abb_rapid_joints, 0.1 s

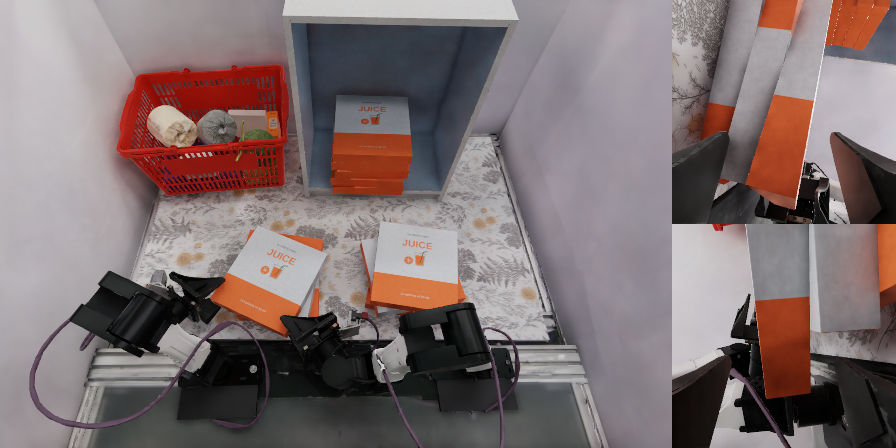R joints 97 113 36 62 61 104, 81 129 92, 81 57 -13, -11 -7 -99, 84. L joints 63 93 28 -63 72 37, 177 312 86, 78 -58 -23, 19 -13 97, 85. Camera -168 29 962, 52 -1 -86, -3 -100 0
T_ROB_R: MoveAbsJ [96.8,113.3,36.0,61.8,60.6,103.8], vmax, fine, tool0;
T_ROB_R: g_MoveTo 84.5;
T_ROB_L: MoveAbsJ [63.2,92.9,28.5,-63.2,72.4,37.3], vmax, fine, tool0;
T_ROB_L: g_MoveTo 84.8;

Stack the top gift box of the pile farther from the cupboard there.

T_ROB_R: MoveAbsJ [95.2,114.2,37.0,62.8,57.9,102.4], vmax, fine, tool0;
T_ROB_R: g_MoveTo 85.0;
T_ROB_L: MoveAbsJ [64.7,92.1,27.2,-66.6,70.9,40.9], vmax, fine, tool0;
T_ROB_L: g_MoveTo 85.0;
